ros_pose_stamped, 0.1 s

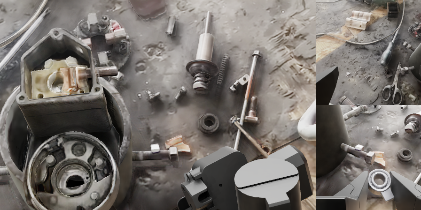R 451 -78 64, 61 46 -64, 58 -81 -3, 19. L 350 281 270, 75 -3 -66, -3 -100 1, 85. Camera 194 -62 1005, 34 4 -94, 12 -99 0
right_pose: {position: {x: 0.4506, y: -0.0783, z: 0.0645}, orientation: {x: -0.865, y: -0.270, z: -0.398, w: 0.141}}
right_gripper: {position: 0.0189}
left_pose: {position: {x: 0.3500, y: 0.2806, z: 0.2701}, orientation: {x: 0.911, y: -0.013, z: 0.412, w: 0.010}}
left_gripper: {position: 0.0849}

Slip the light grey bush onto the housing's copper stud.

right_pose: {position: {x: 0.4538, y: -0.0768, z: 0.0842}, orientation: {x: -0.862, y: -0.264, z: -0.406, w: 0.148}}
right_gripper: {position: 0.0000}
left_pose: {position: {x: 0.3500, y: 0.2806, z: 0.2702}, orientation: {x: 0.911, y: -0.013, z: 0.412, w: 0.010}}
left_gripper: {position: 0.0855}
